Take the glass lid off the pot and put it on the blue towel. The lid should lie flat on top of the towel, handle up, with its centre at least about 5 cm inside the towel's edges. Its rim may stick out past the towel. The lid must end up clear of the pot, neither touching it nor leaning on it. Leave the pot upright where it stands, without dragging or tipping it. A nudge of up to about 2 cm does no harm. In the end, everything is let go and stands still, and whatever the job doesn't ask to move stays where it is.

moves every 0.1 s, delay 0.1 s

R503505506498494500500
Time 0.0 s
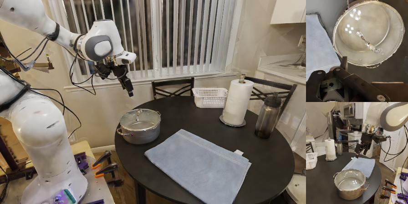C525 R465577439515597521451488586088e388477334

R507511512496488501500
R513522522493476501500
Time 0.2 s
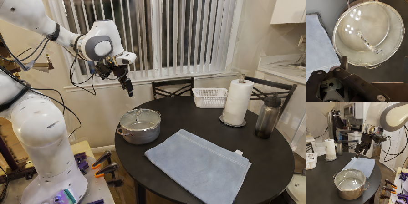C525 R465577439514597521449489585088e389477334

R520531532490467502500
R523540537488462503500
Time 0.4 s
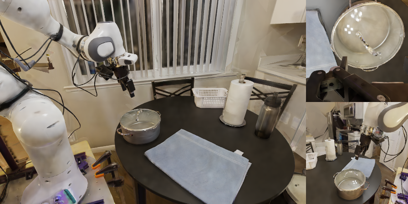C525 R465580441512597519439492579088e392475338

R525546539487460504500
R524551537487459504500
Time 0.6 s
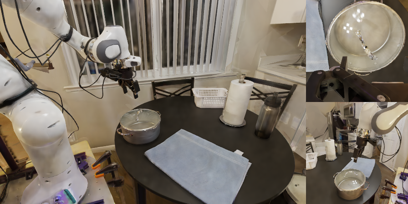C525 R468585445508599515426496567088e401473345

R523554535487458504500
R519549528489463503500
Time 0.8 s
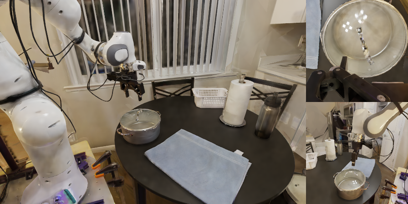C525 R471594450503600508411499545088e412473356

R515543523491469503500
R511532516494480502500
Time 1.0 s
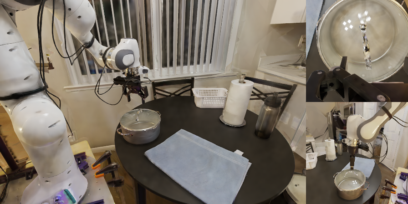C525 R473602453500600503405500530088e420474364

R509522512497488501500
R508511508499494500500
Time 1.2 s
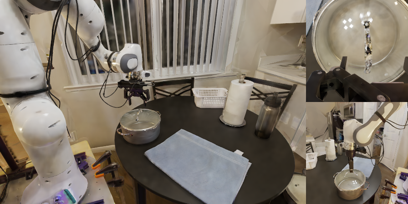C525 R473606454499600501403499524088e424475367

R507503505500496499500
R506499503500497499500
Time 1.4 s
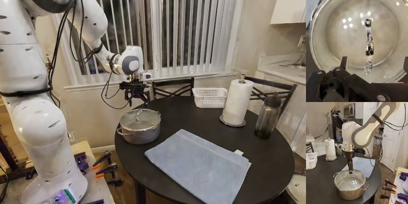C525 R473608455498600500402498522088e426476370

R505497502
R505498501
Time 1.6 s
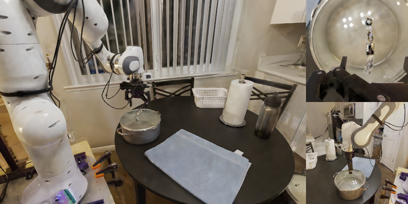C525 R474608456498600500402498522088e426476370

R505498501
R504499500
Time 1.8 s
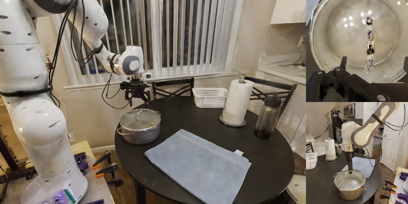C525 R474608456499600500402499521088e426476370

R503499500
hold
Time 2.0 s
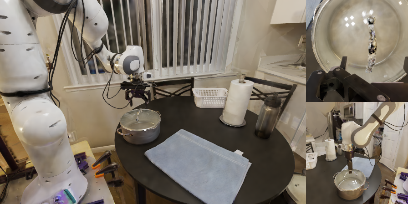C525 R475607456499600500402499520088e426476370

hold
hold
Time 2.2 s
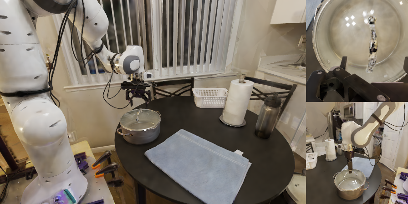C525 R475607456499600500402499520088e426476370

hold
R500512499500501500460
R501523499500501500460
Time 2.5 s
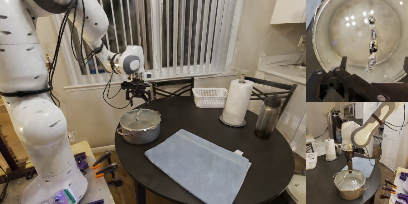C525 R475607456499600500402499520087e426476370

R501527499500501500460
R500527499500501500460
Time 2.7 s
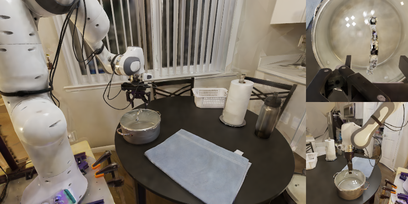C525 R475610456499600500402499519072e427477371

R500518499501502499460
R499509500501502499460
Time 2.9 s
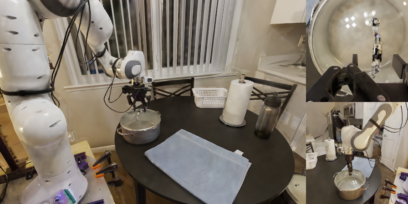C525 R475615456499600499402499518049e430478374

R499502499501502499460
R499499499501502499460
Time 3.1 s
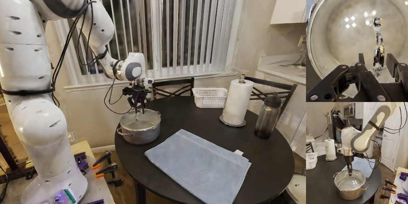C525 R475616456499600499402499518036e430478374

R499499499501502499468
R499499499501502499477
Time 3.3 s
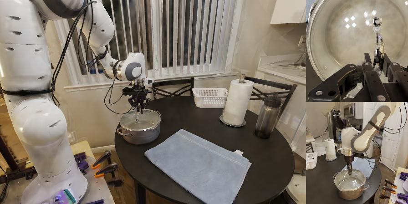C525 R475616456499600499402499518015e430478374

R499499499501502499484
R499499499501502499484
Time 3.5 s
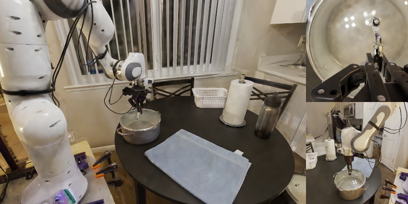C525 R475616456499600499402499519015e430478374

R499499498501502499484
R499499498
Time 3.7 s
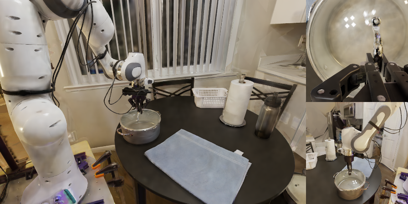C525 R475616456499600500402499520015e430478374

R499492498
R498485498
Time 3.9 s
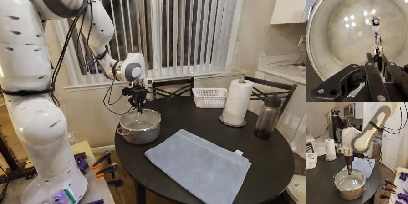C525 R475616456499600501402499520015e430478374

R500471497
R501457497
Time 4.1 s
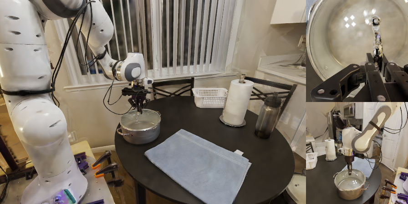C525 R475615456500600500402500521015e429478373

R509449492
R516447487
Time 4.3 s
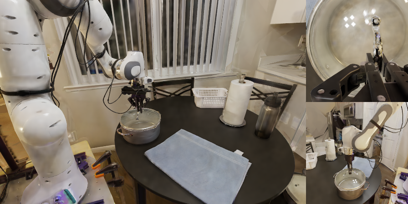C525 R476611455500600500402500521015e428477371

R515457489
R511469493
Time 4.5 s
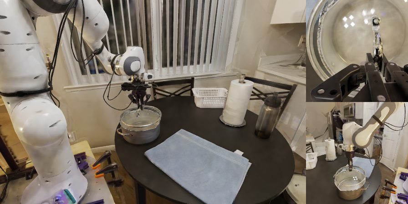C525 R478607453501600500402501522015e426476369

R504480498500498502490
R500486501500497503490
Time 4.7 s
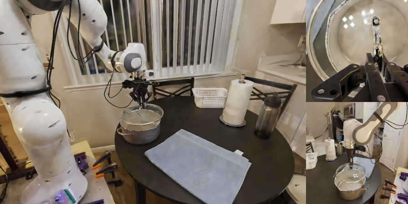C525 R480604452502600500403502523015e424475367

R499487502500497503490
R501487503500497502490
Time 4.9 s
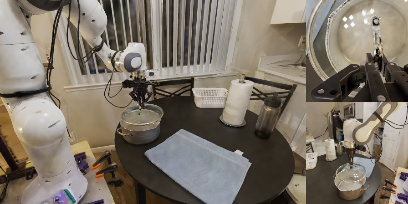C525 R479603452501600500403501522015e424475367

R502489503
R502493502
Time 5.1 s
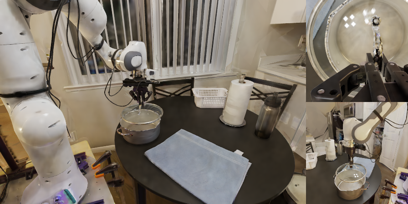C525 R479602452500600500402500521015e424475366

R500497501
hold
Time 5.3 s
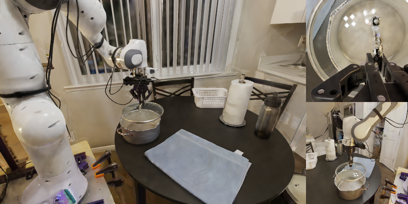C525 R480600453500600500402500520015e423474366

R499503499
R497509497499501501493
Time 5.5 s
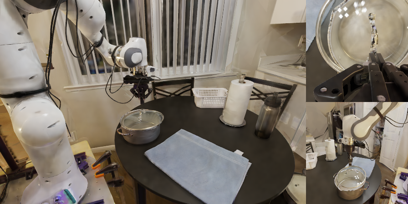C525 R480598453501600501402500520003e423474365

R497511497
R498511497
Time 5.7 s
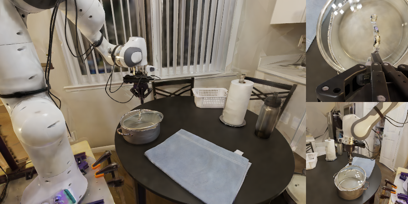C525 R480598453500600501402500520000e423474365

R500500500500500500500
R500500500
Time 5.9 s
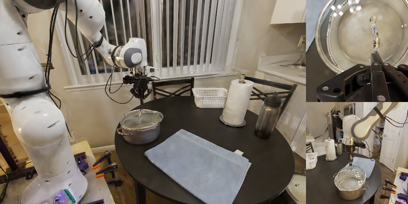C525 R480599452500600500402500520000e423474365

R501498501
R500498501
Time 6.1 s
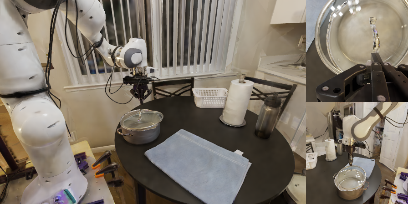C525 R480599452500600500402500520000e423474365

R497504502499500496540
R494509502497500493540
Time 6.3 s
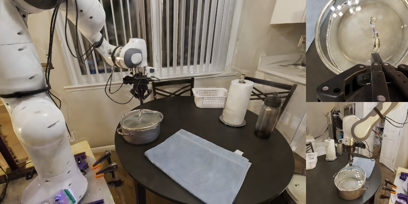C525 R479599452500600500402500520001e423474365

R493516502496501489540
R494521503495502486540
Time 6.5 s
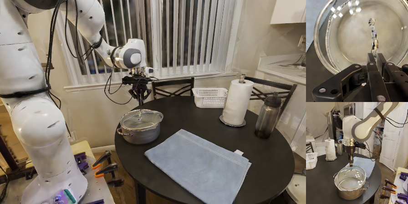C525 R478600452502600498402502519015e423474366

R496521504497502488540
R498518505499502491540
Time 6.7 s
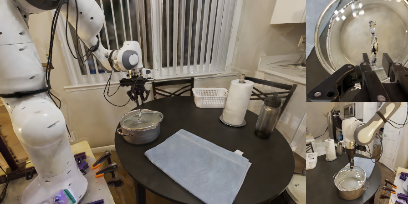C525 R477603451508600494402509519032e423475366

R500512506500502494540
R502506505501501496540
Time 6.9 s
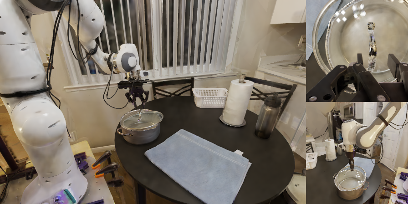C525 R476606451511599492403513520053e423475368

R502503506501501497535
R502501506502501497526
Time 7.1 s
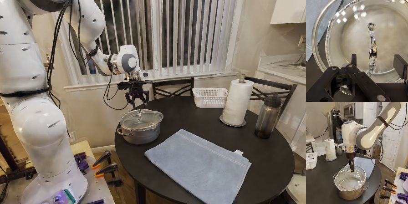C525 R476606451512599492403513520066e424475368

R502501506502501497518
R502501506502501497509
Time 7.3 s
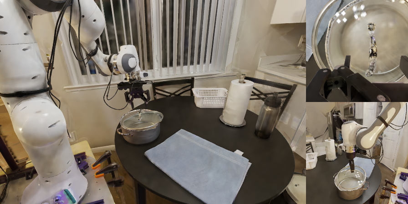C525 R477606451512599492403513520082e424475368

R501501505
R501502503
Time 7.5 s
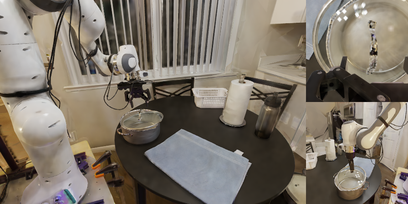C525 R477606452513599493403515520087e424475368

hold
hold
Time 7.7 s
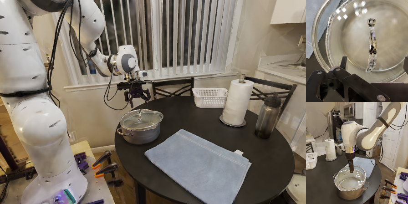C525 R477607453514599494403515521087e424475369

hold
hold
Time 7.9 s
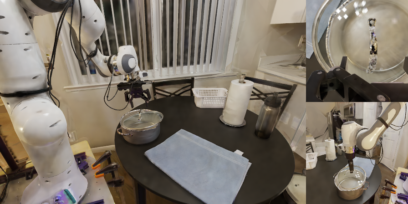C525 R477607453514599494403515521087e424475369

hold
hold
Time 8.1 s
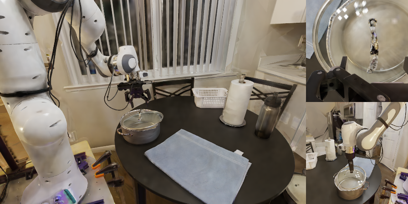C525 R477607453514599494403515521087e424475369

hold
R501509499498499500460
R503519499497499500460
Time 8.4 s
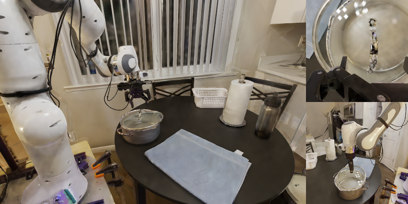C525 R477607453514599493403515521086e424476369

R504523499498500500460
R504523501499500500460
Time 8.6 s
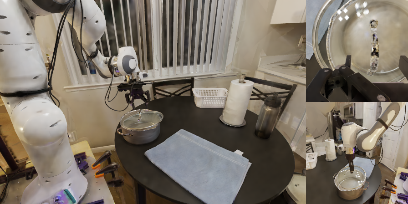C525 R478610452515599492403516520067e426476370

R503515502499500500460
R502507502500500500460
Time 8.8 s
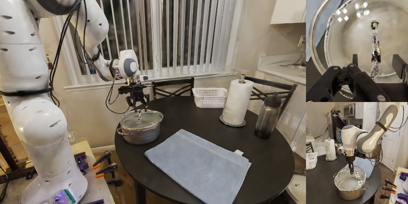C525 R478613452515599492403516520053e427477372

R501501503500501500460
R502499503500501500460
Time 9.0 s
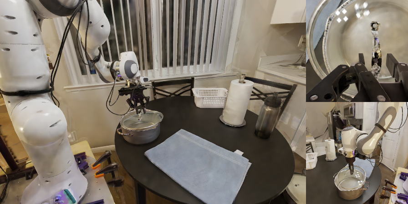C525 R478614452515599491403516519035e428477373

R502498502500501500468
R502498502500500500477
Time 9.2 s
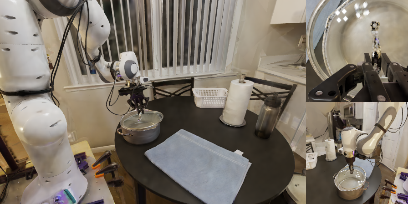C525 R478614452515599492403516520018e428477373

R501498502500500500484
R501498502500500500484
